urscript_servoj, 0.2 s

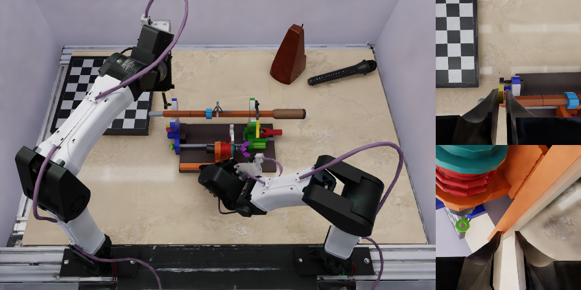R joints 64 98 41 10 36 113, 248 29 43, 77 22 -60, -51 -33 -79, 15. L joints -29 99 101 -50 -21 -19, 409 139 246, 72 1 -70, -1 -100 -3, 7. Camera -165 -13 957, 48 1 -88, 0 -100 -1
servoj([1.1128, 1.7183, 0.7167, 0.1801, 0.6359, 1.9638]) # right
rq_move(213) # right
servoj([-0.5018, 1.7239, 1.7569, -0.8675, -0.3583, -0.3301]) # left
rq_move(234) # left

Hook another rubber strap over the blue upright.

servoj([1.1024, 1.7404, 0.7362, 0.1682, 0.6338, 1.9626]) # right
rq_move(214) # right
servoj([-0.4970, 1.7453, 1.7868, -0.8790, -0.3407, -0.3513]) # left
rq_move(255) # left
